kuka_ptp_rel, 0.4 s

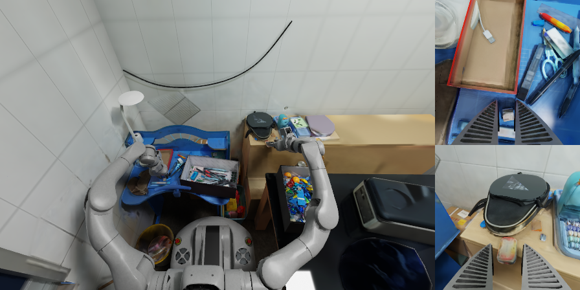R joints 30 -61 -70 -69 62 -66 30, 750 -390 188, 72 25 -65, 34 -94 0, 51. L joints -68 38 149 -75 -172 58 42, 592 317 36, 24 4 -97, 13 -99 -1, 28. Camera -73 -59 1041, 69 2 -73, 0 -100 -2

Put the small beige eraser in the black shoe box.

R: GRIP(50.6)
L: PTP_REL {A1 -2.00, A2 0.91, A3 0.82, A4 -2.56, A5 -0.79, A6 -0.68, A7 1.02}
